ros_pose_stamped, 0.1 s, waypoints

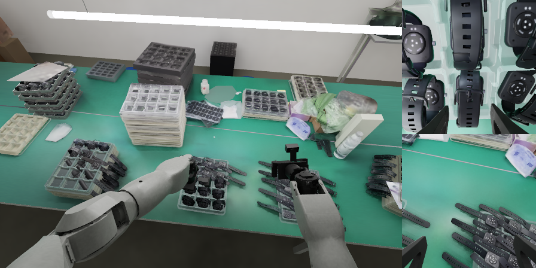R 589 -290 265, 77 -7 -63, 1 -99 12, 89. L 575 117 59, 1 0 -100, -98 20 -1, 43. Base. Camera 158 59 994, 63 0 -78, 0 -100 0
right_pose: {position: {x: 0.5887, y: -0.2905, z: 0.2646}, orientation: {x: 0.903, y: 0.027, z: 0.425, w: 0.051}}
right_gripper: {position: 0.0895}
left_pose: {position: {x: 0.5749, y: 0.1165, z: 0.0586}, orientation: {x: -0.633, y: 0.774, z: -0.003, w: 0.002}}
left_gripper: {position: 0.0427}
base: {forward: 0.0000, left: 0.0000, turn_left: 0.000}

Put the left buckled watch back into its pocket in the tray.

right_pose: {position: {x: 0.5887, y: -0.2903, z: 0.2646}, orientation: {x: 0.903, y: 0.027, z: 0.426, w: 0.051}}
right_gripper: {position: 0.0894}
left_pose: {position: {x: 0.5647, y: 0.1140, z: 0.0845}, orientation: {x: -0.629, y: 0.777, z: 0.000, w: 0.000}}
left_gripper: {position: 0.0443}
base: {forward: 0.0000, left: 0.0000, turn_left: 0.001}
